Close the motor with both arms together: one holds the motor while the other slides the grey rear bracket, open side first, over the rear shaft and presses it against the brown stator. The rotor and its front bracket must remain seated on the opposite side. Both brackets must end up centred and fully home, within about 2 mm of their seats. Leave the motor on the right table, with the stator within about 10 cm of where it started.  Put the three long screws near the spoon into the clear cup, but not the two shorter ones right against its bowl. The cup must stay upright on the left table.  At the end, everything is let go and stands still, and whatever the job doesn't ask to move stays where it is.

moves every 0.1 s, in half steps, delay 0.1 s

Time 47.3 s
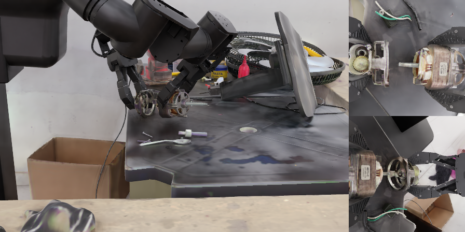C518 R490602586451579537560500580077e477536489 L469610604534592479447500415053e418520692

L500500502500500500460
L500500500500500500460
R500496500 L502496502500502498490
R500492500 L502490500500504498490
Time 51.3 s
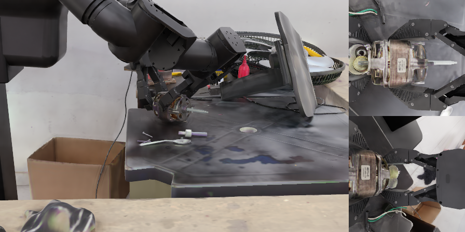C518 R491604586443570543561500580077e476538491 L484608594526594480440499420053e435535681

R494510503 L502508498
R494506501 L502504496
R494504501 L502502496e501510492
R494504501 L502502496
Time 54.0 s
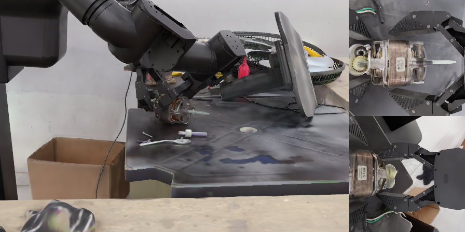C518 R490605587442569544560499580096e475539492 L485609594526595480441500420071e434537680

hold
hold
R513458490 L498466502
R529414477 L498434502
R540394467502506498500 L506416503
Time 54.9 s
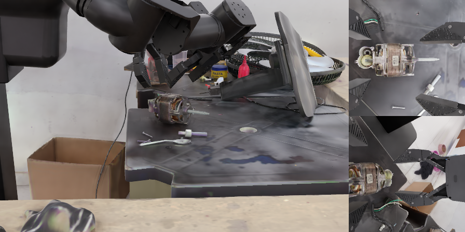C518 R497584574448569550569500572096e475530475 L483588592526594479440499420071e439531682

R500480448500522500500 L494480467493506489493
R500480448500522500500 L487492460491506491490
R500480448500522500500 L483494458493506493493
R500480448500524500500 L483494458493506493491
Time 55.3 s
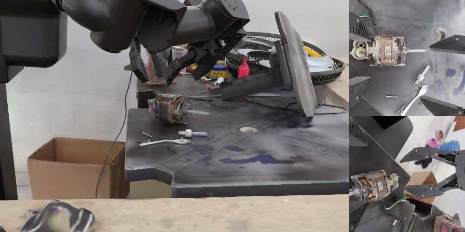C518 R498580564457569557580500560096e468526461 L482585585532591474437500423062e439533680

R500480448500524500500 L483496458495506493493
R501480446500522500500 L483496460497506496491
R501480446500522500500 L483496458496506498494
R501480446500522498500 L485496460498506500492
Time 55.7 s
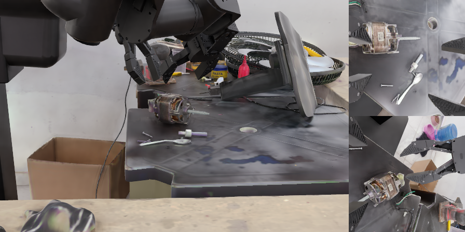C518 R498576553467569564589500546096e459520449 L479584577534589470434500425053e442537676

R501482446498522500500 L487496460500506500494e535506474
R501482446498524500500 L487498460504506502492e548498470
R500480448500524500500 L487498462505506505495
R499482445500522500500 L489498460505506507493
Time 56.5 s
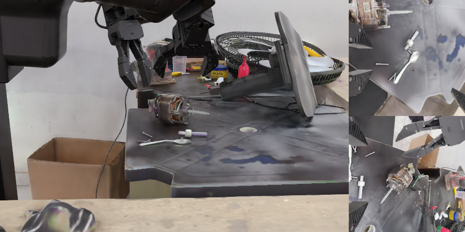C518 R500569531490570571599500514096e439499433 L474585561526592473428500431038e458539661

R501482446500522500500 L503528472505502505500
R499484445500522500500 L505534478e525488479
R499486443498524502500 L508536481502502502500e524482487
R497484445498522502500 L511538489
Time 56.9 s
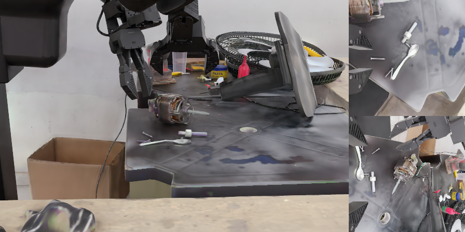C518 R501565520503570571600500497096e430485431 L474591556523594474426500432035e463537657

R498484447498522500500e465424506 L511538489
R499484445498524500500e467424510 L507538489
R497486445498522502500 L505540489e507500489
R496494467500512502500 L503524494e511492493
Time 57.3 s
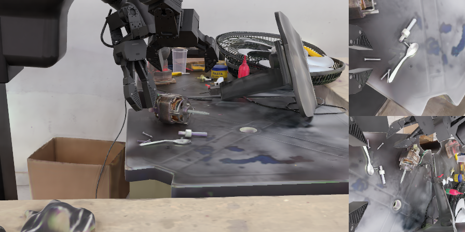C518 R501561509514570569598499481096e423473432 L476599553523594474426499432035e464537655

R499492472500512500500 L506520497502500500495
R502488470500514500500 L509522493500500500495
R500490468500514500500 L507524493
R498494484500508500500 L500514496
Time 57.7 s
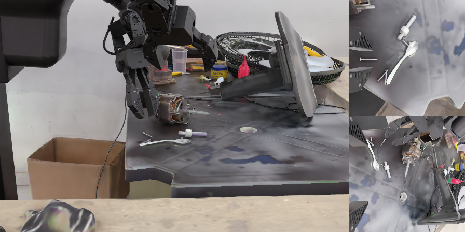C518 R501559503520570568596499472096e419467433 L478603552523594474426500432031e465537654

R500496486500508502500 L500512496
R502494486500508500500 L502512496
R500494484500508500500 L500514498
R499494488 L500512496
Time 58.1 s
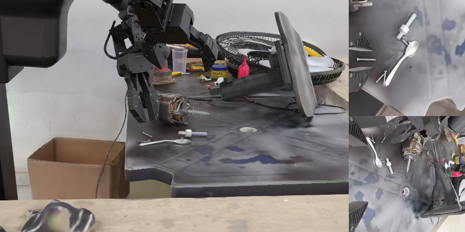C518 R501558500524571567594500467096e416464434 L479605552523594474426500432031e465538653

R499494488500506500500 L500512496e507496495
R501496488500506500500 L500510496e507494495
R499496488500506500500 L504508499
R501496494 L502506498
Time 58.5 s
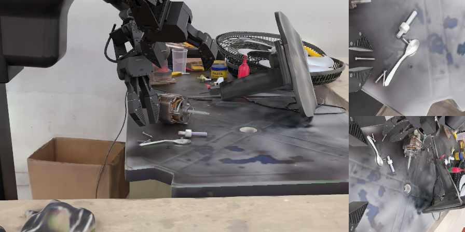C518 R501557497526571566593500464096e415462435 L479607551523594474426500433031e465538652

hold
hold
hold
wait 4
L500506500500500500489
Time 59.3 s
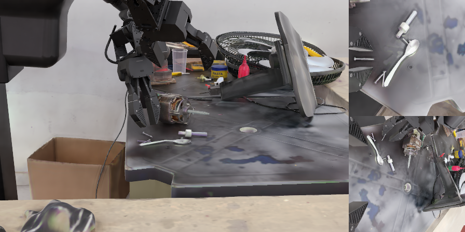C518 R501557497526571566593500463096e414462435 L479607551523594475426500432031e465538652

L502512500500500500489
L500512500502500500491
L500512500502500500491
L500514500500500500493
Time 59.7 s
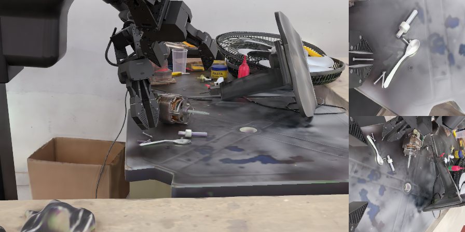C518 R501557497526571566593500463096e414462435 L479609551523594475426500433019e465538651

L502512502500500500495
L500510504
L501512504
L500514504
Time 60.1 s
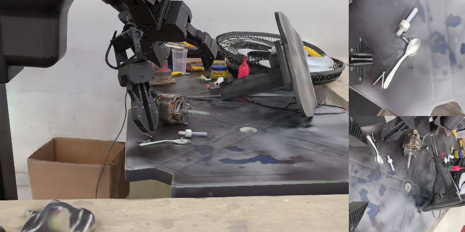C518 R501557497526571566593500463096e414462435 L479611551523594475426500433014e464539651

L500514504
L500514502
L500514502
L500512502
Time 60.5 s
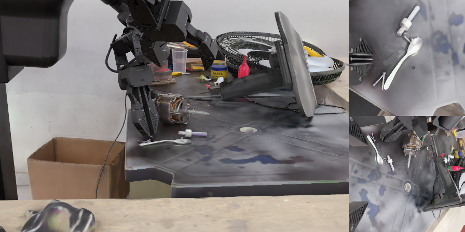C518 R501557497526571566593500463096e414462435 L480613550524594474426500433014e464540651

L500500500500500500500
L500500500
L500500502
hold
L500500502500500500495
L500500502500500500495
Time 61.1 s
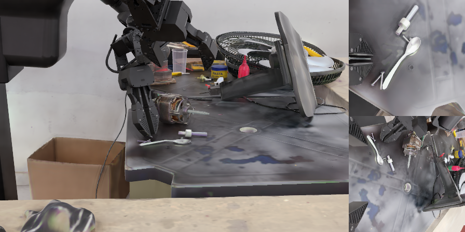C518 R501557497526571566593500463096e414462435 L480613550524594474426500433013e464540651

L500500502500500500495
L500500502500500500495
L500500502500500500495
L500500502500500500495
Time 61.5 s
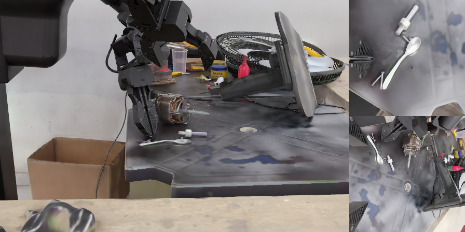C518 R501557497526571566593500463096e414462435 L480613550524594474426500433004e464540651

hold
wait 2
L500474500500500500506
L500450500
L506422497
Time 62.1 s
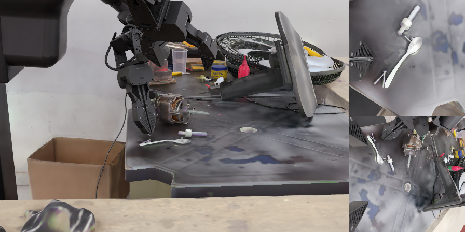C518 R501557497526571566593500463096e414462435 L479609550523594474426499433003e465538651

L506410497
L508400497
L508396497
L509392495500500498500
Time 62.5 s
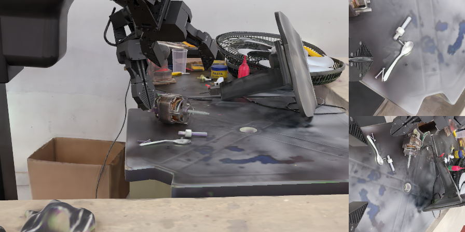C518 R501557497526571566593500463096e414462435 L479590551522594475426499433003e470531652

L507392493
L509434491e529448495
L509476495e516468500
hold
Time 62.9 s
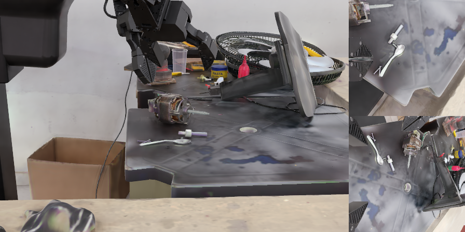C518 R501557497526571566593500463096e414462435 L480577550523594475426500433003e475524651

hold
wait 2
L506500503500496500500e500500502
L525502511500484504500e497498508
L553508525501470508500e494496517
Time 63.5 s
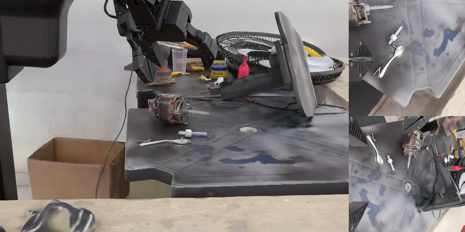C518 R501557497526571566593500463096e414462435 L481577551523594475429499430003e474522652

L585512543501454510500e489494527
L611512562501440512500e486492535
L630514587502428514500e481488540
L647516617502416514500e478486546
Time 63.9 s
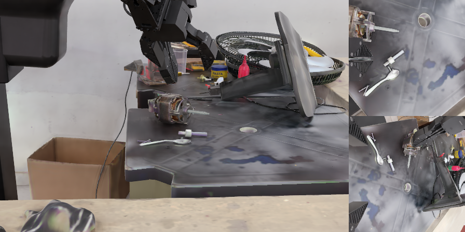C518 R501557497526571566593500463096e414462435 L501580563522597485463494407003e471521659

L653516648500408514500e471484553
L651514684498400514500e467482556
L644510717499392512500e463480558
L624506749499386512500e459478555
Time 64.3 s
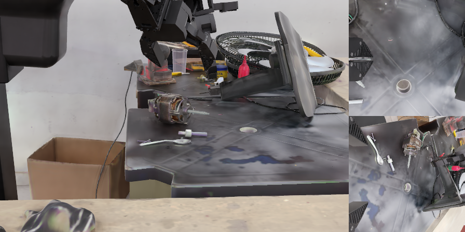C518 R501557497526571566593500463096e414462435 L531583598517599498534493406003e465517670

L595500774497384510500e455476555
L564494794497382508500e451474554
L525488799497382506500e449474550
L488480795496384503500e448474546
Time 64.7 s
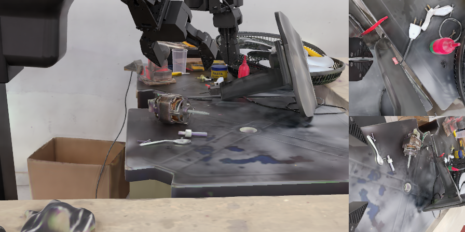C518 R501557497526571566593500463096e414462435 L545582656508599507593495464004e455512680

L453476784496388501500e446474542
L423472763494394499500e447474538
L403470732494400499500e450476532
L393470700494408499500e454478527
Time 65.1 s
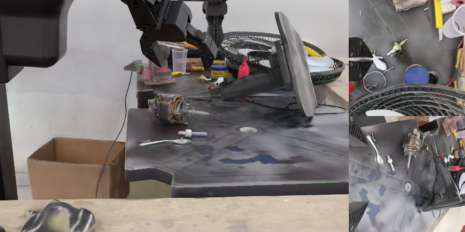C518 R501557497526571566593500463096e414462435 L531577710502600507592495539004e445507688

L389472662494420497500e459480521
L397474630497432496500e461482519
L411480598496446498500e470486512
L433486566496460498500e481490508
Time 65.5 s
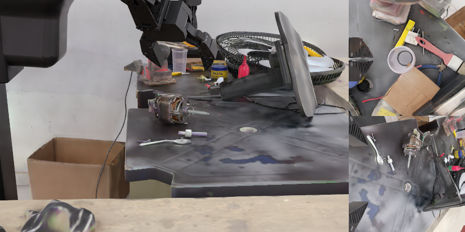C518 R501557497526571566593500463096e414462435 L510572738501600504561496579004e437504692

L461490536496476498500e489494505
L486494514498490500500e496498501
hold
hold
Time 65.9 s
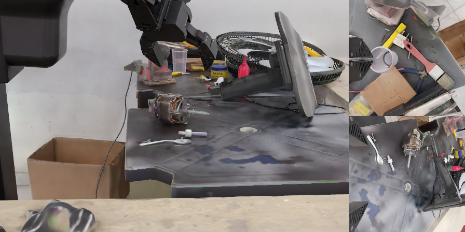C518 R501557497526571566593500463096e414462435 L505571743502600503552496585004e435503693

L502502496
L500502496
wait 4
L496522503
L491544509
L486554512
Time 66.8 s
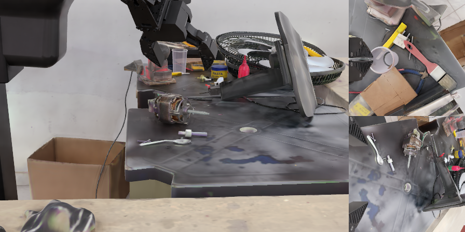C518 R501557497526571566593500463096e414462435 L504575743502600503553497585004e436504693

L489554511
L493552507
L498548504
L500546502
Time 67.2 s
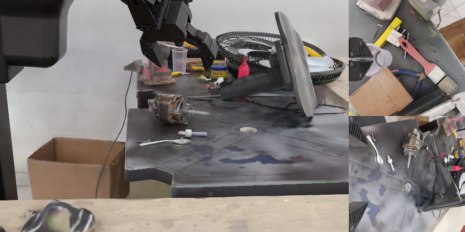C518 R501557497526571566593500463096e414462435 L503585745501600503552497585004e436507692

L502546502e507534491
L500528502500500500514e503526494
L498512498498500498507
hold
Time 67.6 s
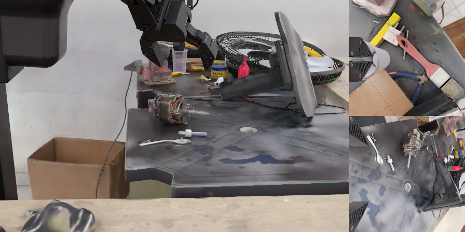C518 R501557497526571566593500463096e414462435 L503592744502600502553497585011e437511691

L500498504
hold
hold
L500452500
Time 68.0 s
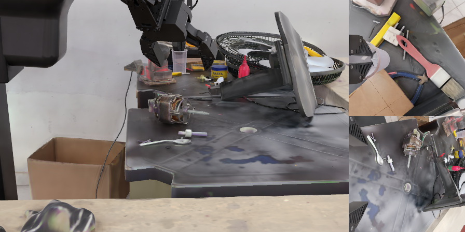C518 R501557497526571566593500463096e414462435 L503592745502600503553497585011e436510691

L498408500
L504384500
L507386495
L507432495
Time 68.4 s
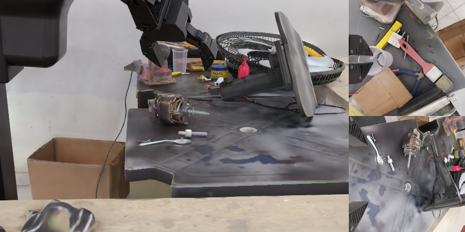C518 R501557497526571566593500463096e414462435 L502571744501600503553497585011e434506693

L504478500
hold
hold
L514504486500506502500e508504497
L549518444500520502500e523512491
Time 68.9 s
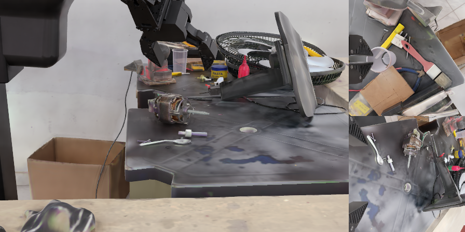C518 R501557497526571566593500463096e414462435 L503569744502600503554496584011e435505692

L602538380500540502500e545522479
L642550310500562504500e568530468
L661550242502582502500e585532452
L656542181502596498500e594530439
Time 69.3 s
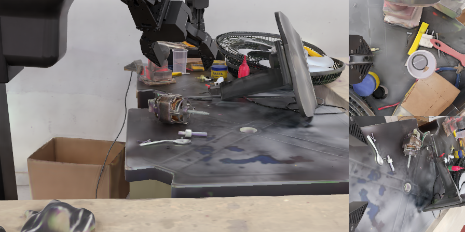C518 R501557497526571566593500463096e414462435 L529577709501600503582497557011e445509687

L588522291502562498500e559516461
L566512262502568496500e562512451
L553506170505594491500e582510425
L532506222501576494500e566510438
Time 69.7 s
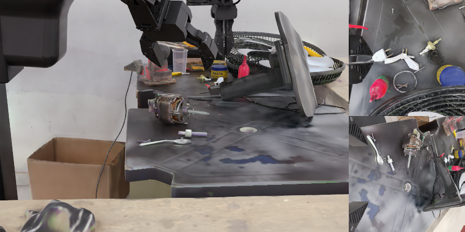C518 R501557497526571566593500463096e414462435 L547581650507600503600493502011e460512676

L484498236503576494500e561500433
L441490178508598487500e574492408
L441492231503580492500e558496423
L398496282505574493500e545488427
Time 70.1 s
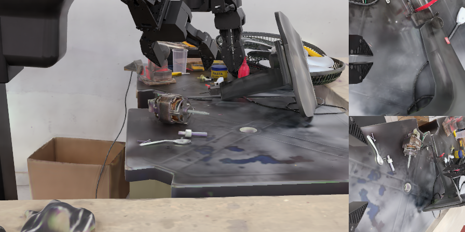C518 R501557497526571566593500463096e414462435 L538580594513599499584489447011e474512659

L345494255507594489500e552478406
L363496304503576494500e540486422
L355504367505566495500e526482433
L316508371509580491500e529474415
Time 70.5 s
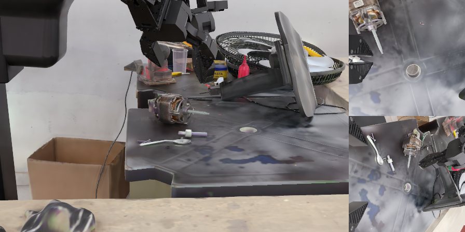C518 R501557497526571566593500463096e414462435 L514580559518598495548487413011e482509643

L266514368511596495500e529472397
L311518434510574497500e518476422
L361516471508552497500e509480443
L415510489504532499500e504488464
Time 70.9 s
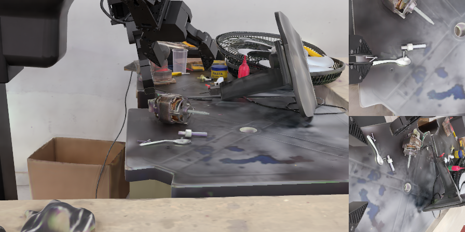C518 R501557497526571566593500463096e414462435 L474583540517598492494492400011e486505629

L468504500502512500500e501494488
L496500501
hold
hold
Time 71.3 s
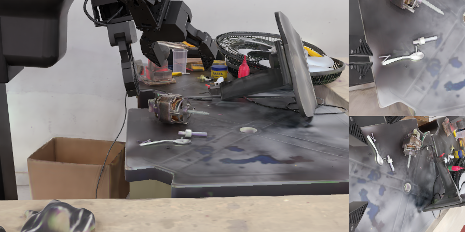C518 R501557497526571566593500463096e414462435 L470583540516598491489493401011e486505625

hold
L504520499499498492500
L510542499500494484500
L507556505500492482504
L509556505500492482500
L509558507502492482500e486556468
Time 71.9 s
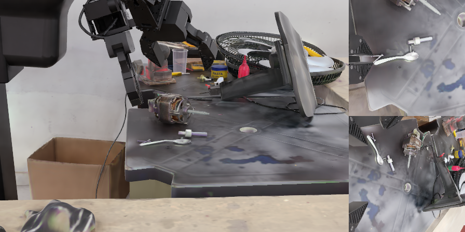C518 R501557497526571566593500463096e414462435 L473591539530595491494492400013e485510619

L511556505502490482500
L507560505500490484500
L506560503500490484500
L503560504501492488500
